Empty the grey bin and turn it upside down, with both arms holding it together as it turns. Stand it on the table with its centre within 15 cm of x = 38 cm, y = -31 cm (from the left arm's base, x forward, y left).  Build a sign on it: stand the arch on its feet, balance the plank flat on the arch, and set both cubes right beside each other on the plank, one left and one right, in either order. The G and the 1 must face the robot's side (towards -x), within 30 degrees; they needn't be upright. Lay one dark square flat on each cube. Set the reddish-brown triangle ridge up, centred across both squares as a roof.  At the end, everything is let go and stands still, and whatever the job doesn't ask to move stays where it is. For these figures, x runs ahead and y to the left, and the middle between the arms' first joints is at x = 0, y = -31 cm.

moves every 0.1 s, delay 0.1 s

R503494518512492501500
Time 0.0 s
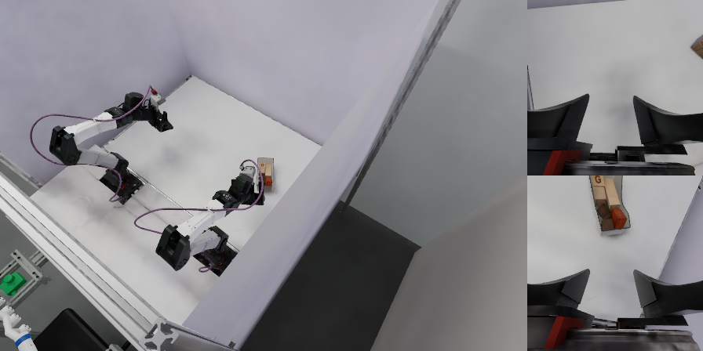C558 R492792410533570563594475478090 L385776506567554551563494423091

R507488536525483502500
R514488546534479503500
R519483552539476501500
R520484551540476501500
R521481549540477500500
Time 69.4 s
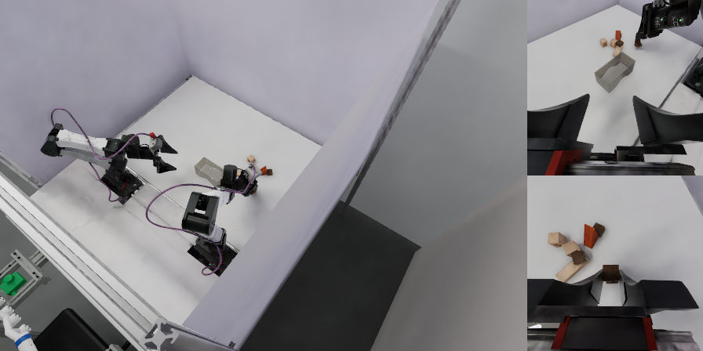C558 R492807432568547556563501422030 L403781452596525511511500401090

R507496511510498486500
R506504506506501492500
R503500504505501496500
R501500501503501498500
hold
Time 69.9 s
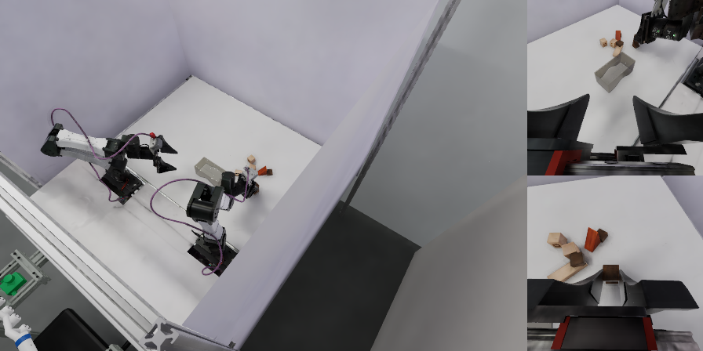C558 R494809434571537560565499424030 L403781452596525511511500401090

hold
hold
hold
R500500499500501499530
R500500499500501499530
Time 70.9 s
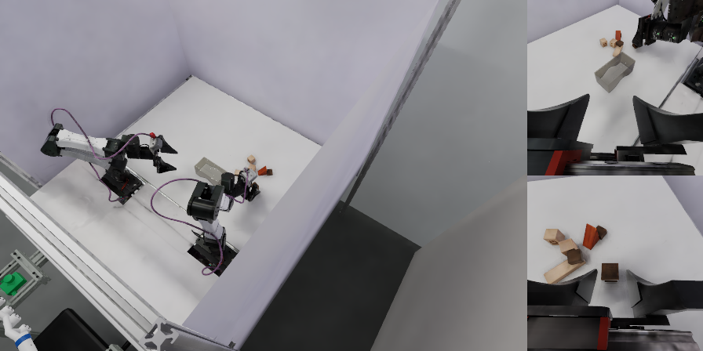C558 R493811433571538559565498424059 L403781452596525511511500401090

R500494498498500501500
R498493493493499502500
R495489491490499506500
R493487492487498510500
R490493493482498519495
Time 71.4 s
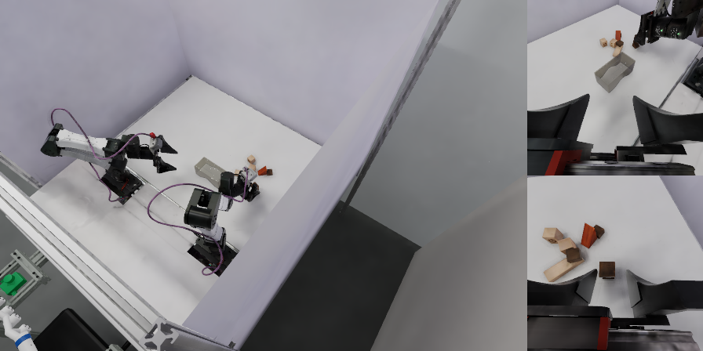C558 R493806431571541557565495424059 L403781452596525511511500401090

R487503490477498528494
R487509487472499535500
R485512484469500539500
R483512484467500541500
R481511483467500542500
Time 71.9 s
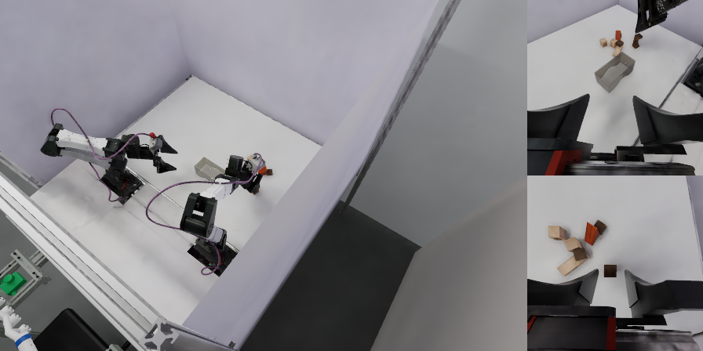C558 R493800433554573543566496425054 L403781452596525511511500401090

R480508482467500543500
R480504481468501542500
R480501482468502542500
R480498482468502542500
R484498486470501539500
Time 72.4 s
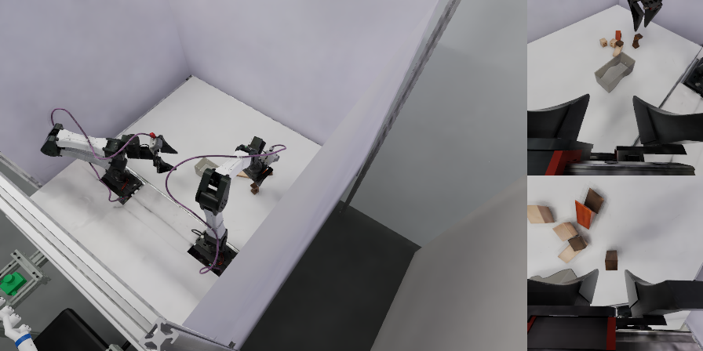C558 R493799434517598512565498424054 L403781452596525511511500401090

R487497488473501536500
R490504491480501528500
R492509494486502521500
R490507491491502515500
R491501492494501510500
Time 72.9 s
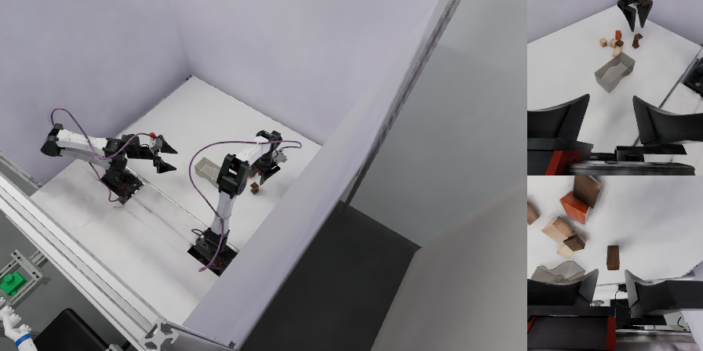C558 R495803436492599491565498424054 L403781452596525511511500401090

R492497493496501508500
R493495495497502507500
R494497496498502506500
R494498495498502506500
R495499495498502505500
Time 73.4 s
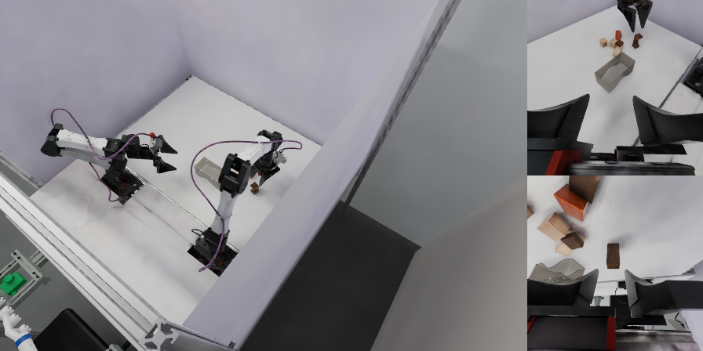C558 R494802435489599490565499424054 L403781452596525511511500401090

R496500496498501504500
R498500498
hold
hold
hold
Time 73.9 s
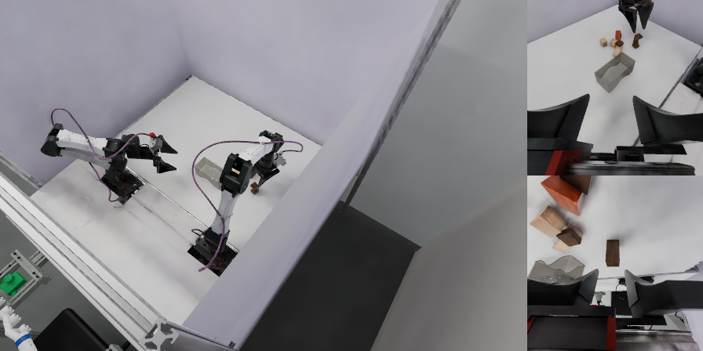C558 R493802434485598487564500423054 L403781452596525511511500401090

hold
R499511500501499499500
R498520499501498499500
R497527498501497499500
R497524499501497499500
R500521502502498499500
R501519504502498498500
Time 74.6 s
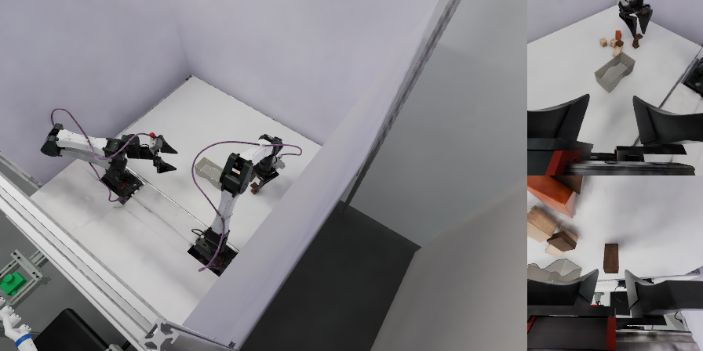C558 R492807433485598487565500424054 L403781452596525511511500401090

R500520502
R499521500
R498519500
R498518500
R498517500
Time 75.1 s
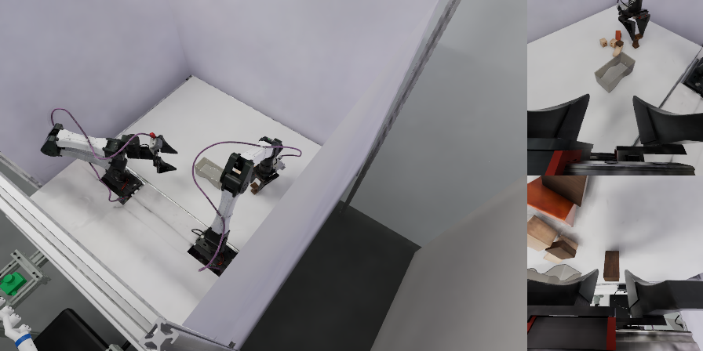C558 R492812433485598488566501425054 L403781452596525511511500401090

R498518500
R498516499
R497513499
R497510499
R497508499
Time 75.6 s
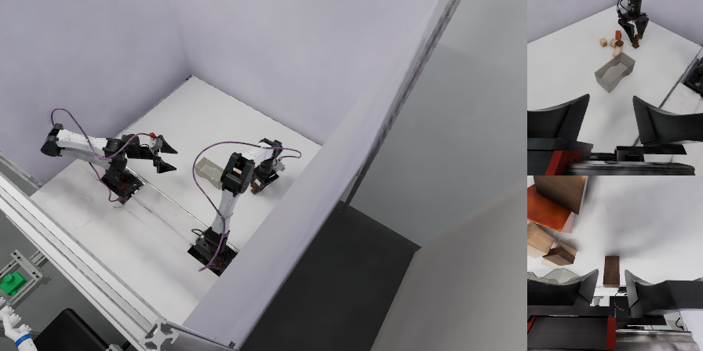C558 R493814433485598488566501425054 L403781452596525511511500401090

R497508499
R497508499
R497506499
R498504500
R499502500
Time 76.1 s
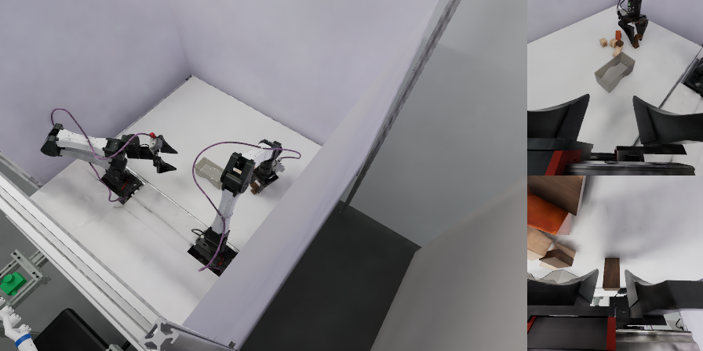C558 R492816433485598488566501425054 L403781452596525511511500401090

hold
hold
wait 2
R501500499500500500494
R501500499500500500494
R500500499500500500488
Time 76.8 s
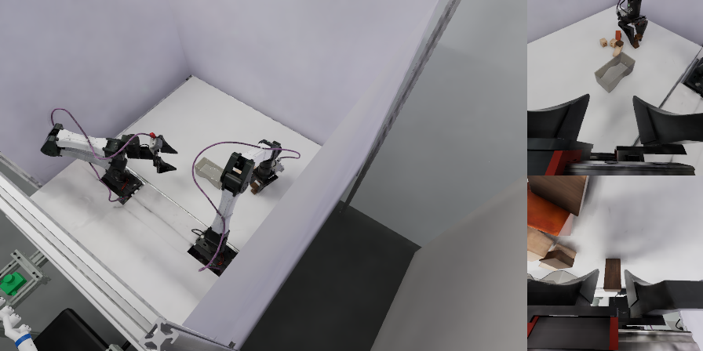C558 R492816433486598488566501425049 L403781452596525511511500401090

R501500499500500500488
R501500500500500500488
R501499500500500500488
R501499500500500500488
R501499500500501500488
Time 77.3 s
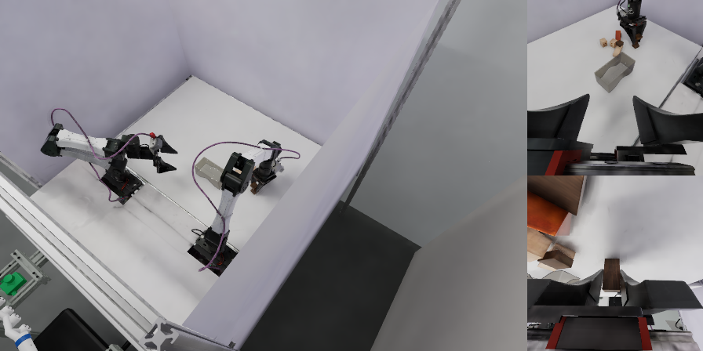C558 R492816433486598488567500425030 L403781452596525511511500401090

R501499500500501500488
R501499501500500500494
R500499501500500500494
R499484502503497501494
R498469503506494502504
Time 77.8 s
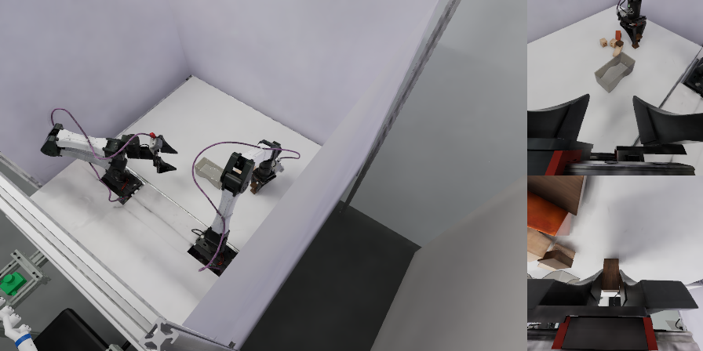C558 R492816433486598488567501426030 L403781452596525511511500401090

R493461510516487502500
R489454518527482501500
R479450523536477501500
R471452525541473501500
R463459528542471502500
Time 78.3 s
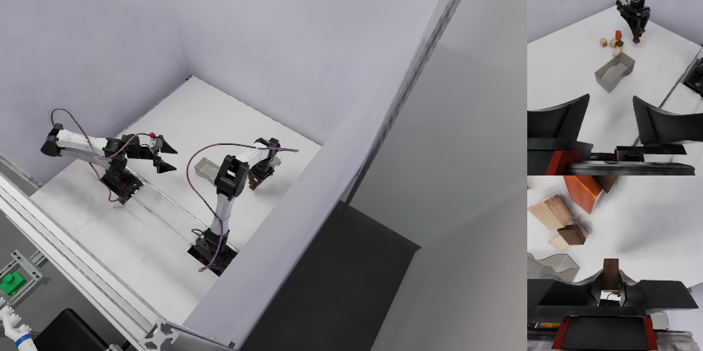C558 R488805434485599507579516441030 L403781452596525511511500401090

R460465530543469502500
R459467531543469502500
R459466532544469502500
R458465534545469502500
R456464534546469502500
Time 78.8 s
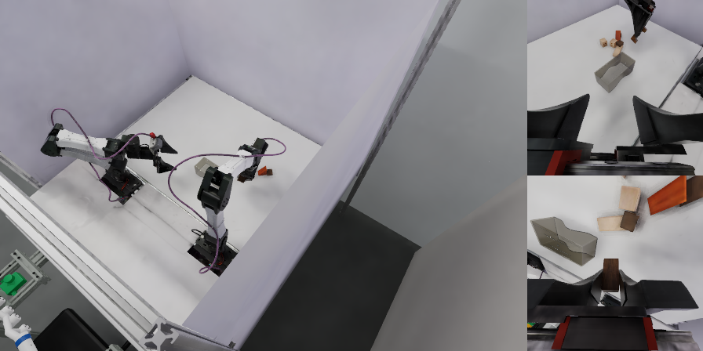C558 R473797439473588539591536481030 L403781452596525511511500401090

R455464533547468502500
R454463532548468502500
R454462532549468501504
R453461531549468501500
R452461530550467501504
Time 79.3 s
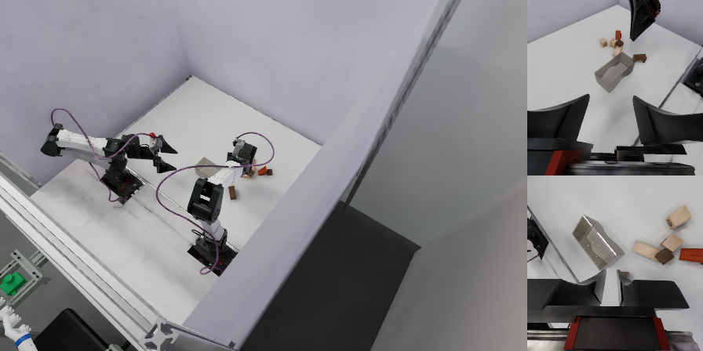C558 R458792445453564561588537528020 L403781452596525511511500401090

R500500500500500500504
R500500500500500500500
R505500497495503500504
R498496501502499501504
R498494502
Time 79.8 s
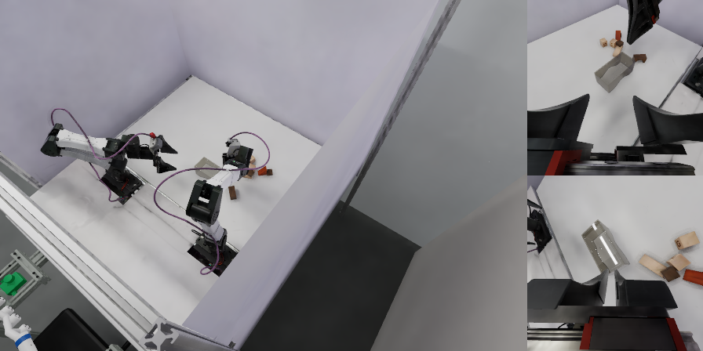C558 R455793446450560562586535536010 L403781452596525511511500401090

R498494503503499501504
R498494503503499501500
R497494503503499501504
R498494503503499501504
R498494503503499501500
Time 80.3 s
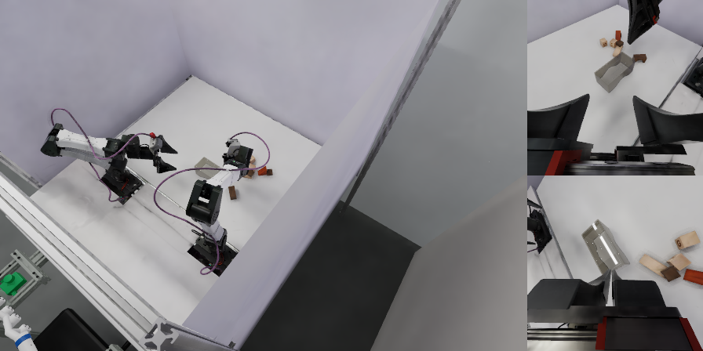C558 R455793446450560562586535536002 L403781452596525511511500401090

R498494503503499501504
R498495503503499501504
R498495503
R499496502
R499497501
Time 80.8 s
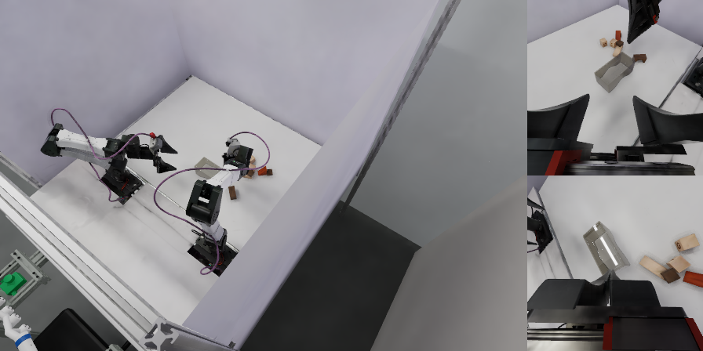C558 R455792447448558563586535538000 L403781452596525511511500401090

R500498500
hold
hold
R509511482490502490540
R518523465481504480540
R526528451474506471540
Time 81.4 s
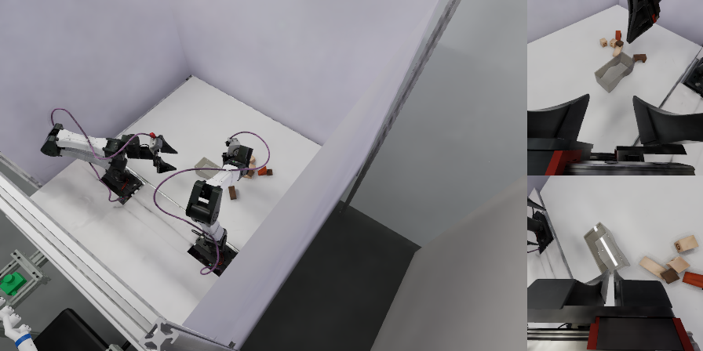C558 R456793445452562562588533535037 L403781452596525511511500401090

R531529444471506465517
R530529448472505465512
R530530453474505466500
R520535465478503474500
R511541472481501481500
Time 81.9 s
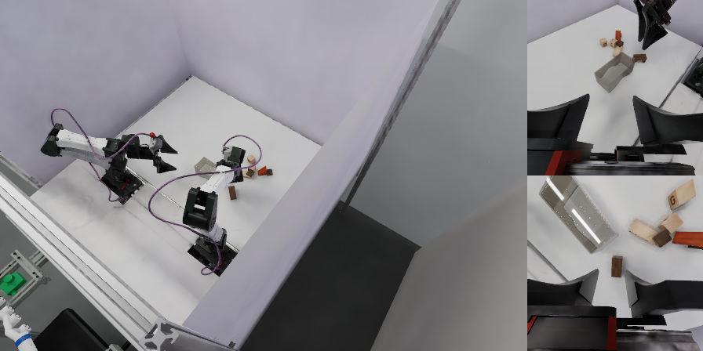C558 R463800431481587545596508525054 L403781452596525511511500401090

R507533479485500488500
R507524486489500492500
R509514492493501494500
R507509494495501495500
R506509494495501496500
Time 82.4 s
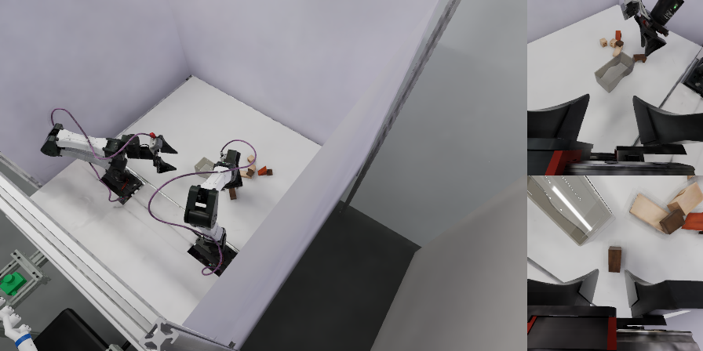C558 R463806427487592537597503525054 L403781452596525511511500401090

R505509494495501496500
R504508494496500497500
R502506495497500498500
R501503496
R500502498
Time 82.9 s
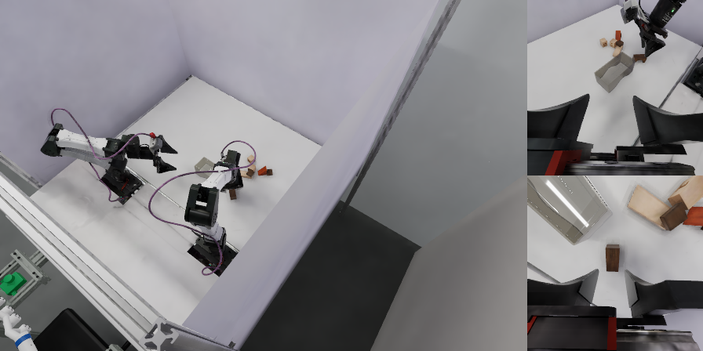C558 R465807426490594534597501525054 L403781452596525511511500401090

hold
hold
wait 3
R500508499
R501515498
R501519498499501500500
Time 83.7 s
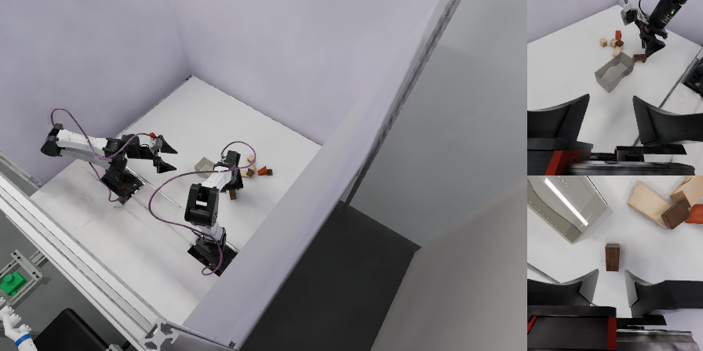C558 R464810425490594532597502525054 L403781452596525511511500401090

R502516501
R504511506
R504506507503501499500
R503505507503501499500
R503506506503501499500
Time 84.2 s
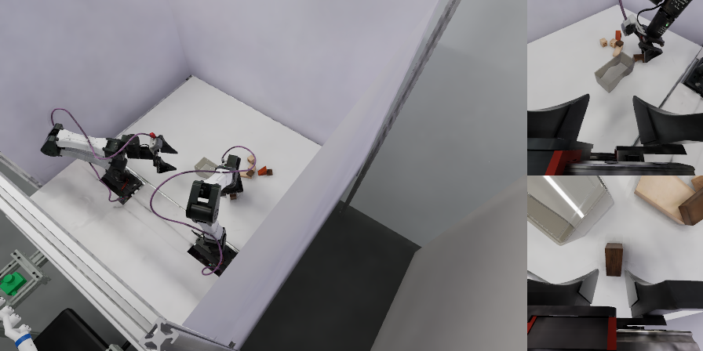C558 R464815424490595531597503525054 L403781452596525511511500401090

R503507505
R502508504
R502506505
R502503505
R502500506
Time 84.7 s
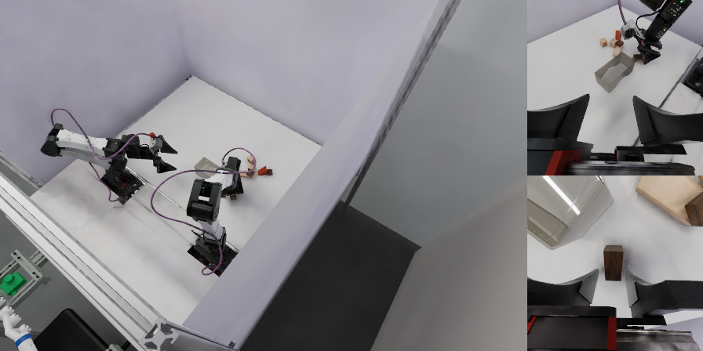C558 R464818424490595531597502524054 L403781452596525511511500401090

R502499505
R502499504
R502499504
R502499503
R501499502
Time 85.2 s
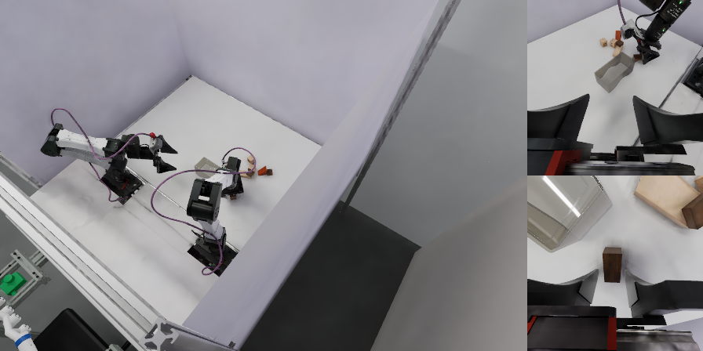C558 R464818425490594532597502524054 L403781452596525511511500401090

hold
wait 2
R501499500500501501494
R501499500500501501494
R500499501500501501488
R500499501500500500488
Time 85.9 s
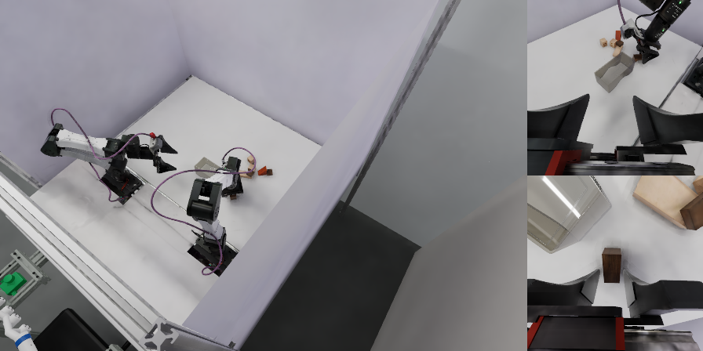C558 R464818425490594533597501524046 L403781452596525511511500401090

R500499501500500500488
R500499500500500500488
R500499501500500500488
R500499500500500500488
R500499500500500500488
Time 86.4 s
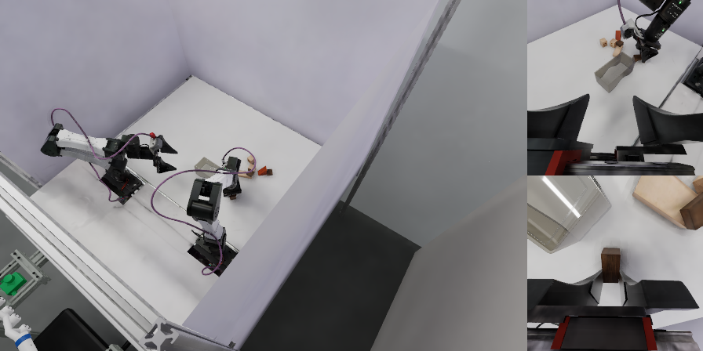C558 R464818425490594533597501524030 L403781452596525511511500401090

R500499500500500500494
R500499500500500500494
R498481491496500501494
R496462481492499502504
R496441484493496502500
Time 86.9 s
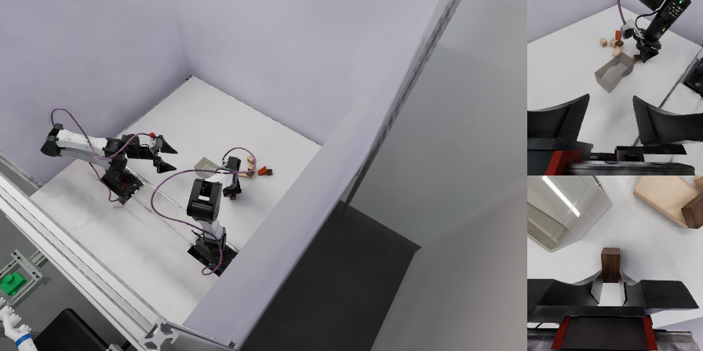C558 R464816424490595529597503524030 L403781452596525511511500401090

R497428490497493501500
R486432503499483501500
R475442511498473501500
R461455521497465501500
R451465529497461501500
